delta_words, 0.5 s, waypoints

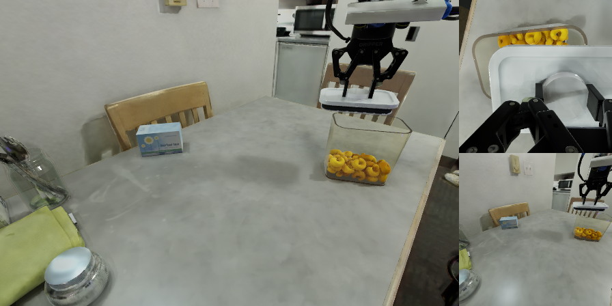R 295 159 514, 3 100 1, -92 3 39, 50. Camera 376, -1 53 85, 100 2 0

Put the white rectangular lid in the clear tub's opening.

R right 39 up 5 near 1 tipnear 1 ccw 8 tipleft 2 close 23
